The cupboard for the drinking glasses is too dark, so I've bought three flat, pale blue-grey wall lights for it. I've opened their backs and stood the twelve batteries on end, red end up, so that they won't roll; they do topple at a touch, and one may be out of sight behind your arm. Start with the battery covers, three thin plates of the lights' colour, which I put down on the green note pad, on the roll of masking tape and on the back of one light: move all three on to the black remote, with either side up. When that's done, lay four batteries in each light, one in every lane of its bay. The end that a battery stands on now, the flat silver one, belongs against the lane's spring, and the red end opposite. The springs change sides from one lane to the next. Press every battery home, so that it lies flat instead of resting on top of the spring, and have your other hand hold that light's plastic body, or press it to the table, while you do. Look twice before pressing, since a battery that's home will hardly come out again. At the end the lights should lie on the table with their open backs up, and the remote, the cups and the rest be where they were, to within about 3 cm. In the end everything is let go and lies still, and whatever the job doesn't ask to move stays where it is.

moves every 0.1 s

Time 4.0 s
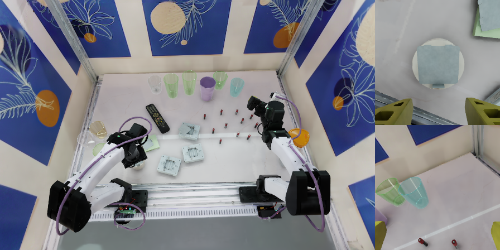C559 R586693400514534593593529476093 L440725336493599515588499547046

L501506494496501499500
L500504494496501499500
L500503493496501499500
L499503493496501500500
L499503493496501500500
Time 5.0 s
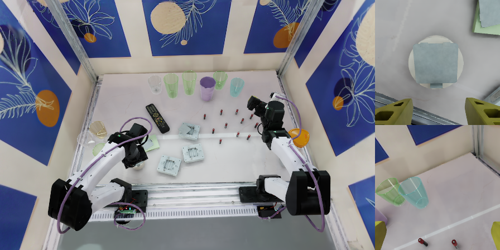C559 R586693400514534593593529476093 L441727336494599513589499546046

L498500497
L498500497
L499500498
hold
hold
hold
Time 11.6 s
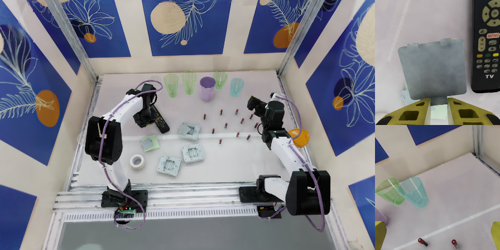C559 R586693400514534593593529476093 L448724385493599512588500547013

L502507539
L501509536
L501511538
L502514546
L499514534
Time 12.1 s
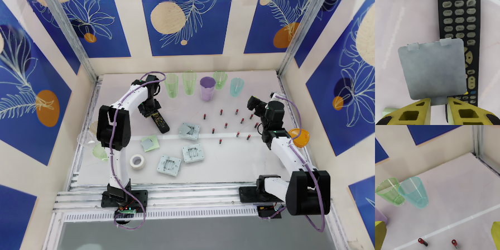C559 R586693400514534593593529476093 L451727401494599514588499547013

L498517527
L498517523
L499518527
L498519524
L496517519
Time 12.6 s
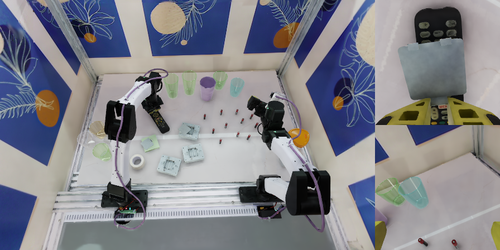C559 R586693400514534593593529476093 L452732410494599514588499547013

L495514515
L495511511
L495512507
L494514505
L494516504
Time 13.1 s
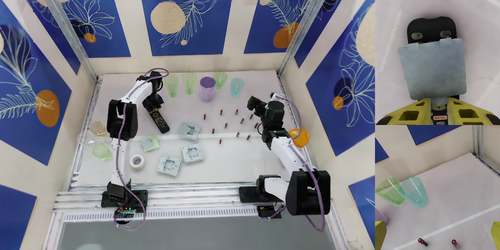C559 R586693400514534593593529476093 L452734412494599513588499547013

L494519505
L494520505
L494519505
L494518504
L494516504
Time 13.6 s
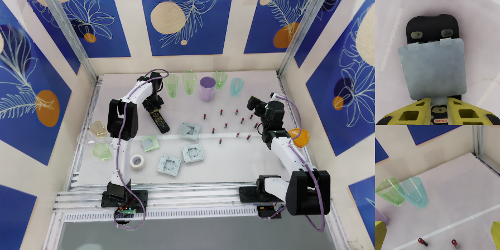C559 R586693400514534593593529476093 L452735412493599512588500547013

L494516504
L494515504
L494515504
L495513503
L497507503
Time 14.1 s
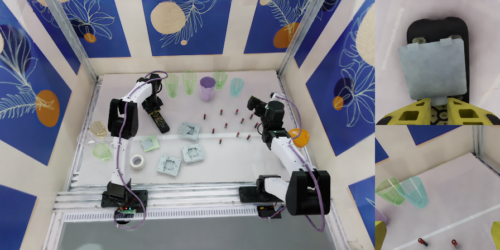C559 R586693400514534593593529476093 L450739412493599511589501546013

L500501503
L501500502
hold
hold
L501500501501500500517
L501500501501500500517
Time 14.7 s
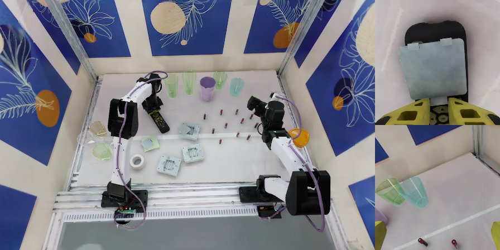C559 R586693400514534593593529476093 L450739413493599511589501546022

L501500501501500500514
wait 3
L500495499
L500491498
L500481498
L500472500
L501470495499507500500
L500473488498515500500
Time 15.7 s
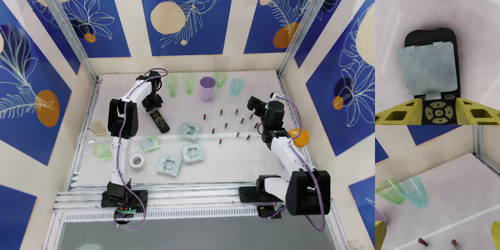C559 R586693400514534593593529476093 L451736414494599513590500543029

L499478478496522501500
L499476473497525501500
L500472469498527500500
L501469470500528499500
L502470470501528499500
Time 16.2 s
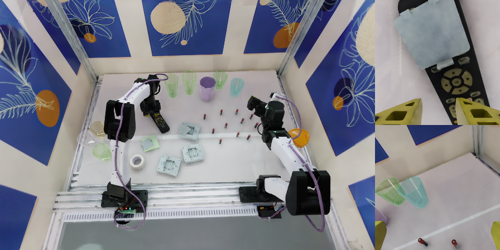C559 R586693400514534593593529476093 L449735404496600506599503516029

L503474470501528499500
L504478471501528498500
L505480471502529498500
L506481471502529498500
L507481470502530498500
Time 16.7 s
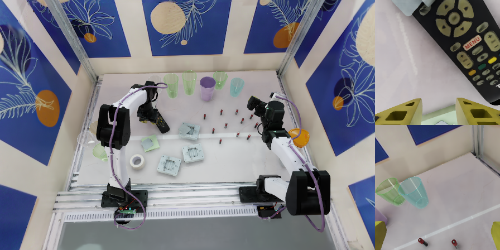C559 R586693400514534593593529476093 L448734391497600501599503484029

L508483472503530497500
L508485471503530497500
L507488472502529497500
L508489474502528497500
L507488483503521497500
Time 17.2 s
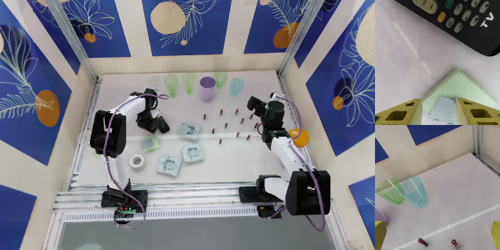C559 R586693400514534593593529476093 L448734380498600498588501453029

L507489485503520497500
L507489487503518497500
L506490486503518498500
L506489489503515498500
L506489491503513497500
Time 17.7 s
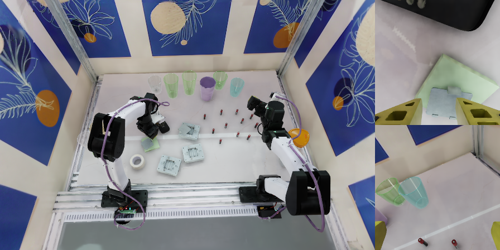C559 R586693400514534593593529476093 L449735375498600497578499437029

L506490492503512497500
L506491490502513497500
L506491490502513498500
L506491491503513498500
L506489493503509497500
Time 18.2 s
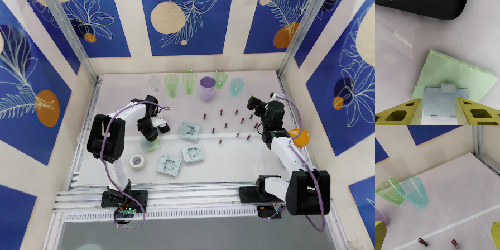C559 R586693400514534593593529476093 L449737372498600496569498428029

L505488495503506497500
L505487498504504497500
L505487498503503497500
L505487497503502498500
L505487497503502498500
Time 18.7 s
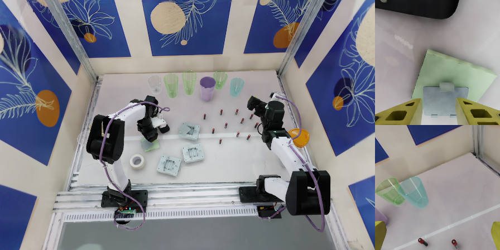C559 R586693400514534593593529476093 L449736372499600497567499425029

L504489497502501498500
L503494496
L501499496
L500501495
L499501496
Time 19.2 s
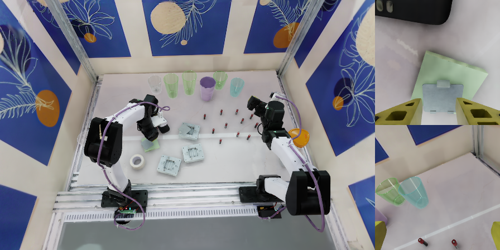C559 R586693400514534593593529476093 L451733373501600500566499425029

L499501496
L499501497
L499501498
hold
hold
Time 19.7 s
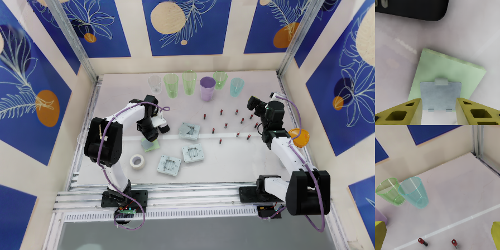C559 R586693400514534593593529476093 L450733372501600499566499425029

hold
hold
L500507499500501500517
L501512499500502500517
L502515500501503500509
L504511505503503499500
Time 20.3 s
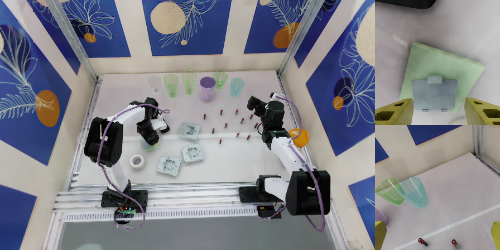C559 R586693400514534593593529476093 L450736369500600496565497424045

L504510509503503499500
L503511510503502499500
L503512509503501499500
L503514508
L502515507
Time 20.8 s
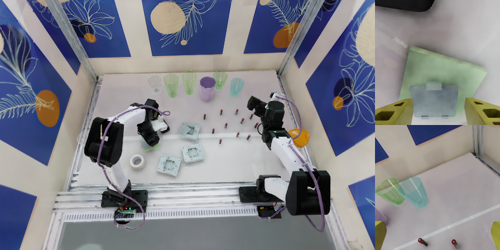C559 R586693400514534593593529476093 L450738369500600497564498424045

L503514508
L502513508
L502511508
L502509508
L502508507
